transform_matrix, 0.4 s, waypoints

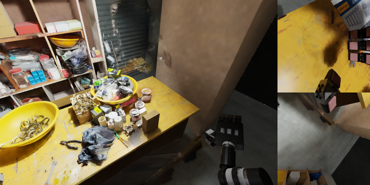R 516 -474 145, 76 18 -62, 19 -98 -6, 117, tips -37 85 167, 68 210 227, 66 239 202, 64 257 170. L 331 728 29, 81 32 -49, 54 -74 41, 73, tips -25 -98 157, -8 -171 179, -13 -191 153, -14 -212 126. Base. Camera 112 -4 816, 78 -2 -62, -3 -100 0
right matrix: 0.620 0.186 0.762 0.516 0.068 -0.981 0.184 -0.474 0.782 -0.062 -0.621 0.145; gripper: 0.117; thumb: -0.037 0.085 0.167; index: 0.068 0.210 0.227; middle: 0.066 0.239 0.202; ring: 0.064 0.257 0.170
left matrix: 0.231 0.542 0.808 0.331 0.595 -0.736 0.323 0.728 0.770 0.406 -0.493 0.029; gripper: 0.073; thumb: -0.025 -0.098 0.157; index: -0.008 -0.171 0.179; middle: -0.013 -0.191 0.153; ring: -0.014 -0.212 0.126
base: 0.000 0.000 0.000

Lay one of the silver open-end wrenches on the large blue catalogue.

right matrix: 0.620 0.185 0.763 0.517 0.067 -0.981 0.183 -0.474 0.782 -0.062 -0.620 0.145; middle: 0.066 0.238 0.202
left matrix: 0.234 0.540 0.809 0.329 0.595 -0.737 0.320 0.739 0.769 0.406 -0.494 0.030; thumb: -0.024 -0.098 0.157; middle: -0.014 -0.192 0.153; ring: -0.013 -0.212 0.126
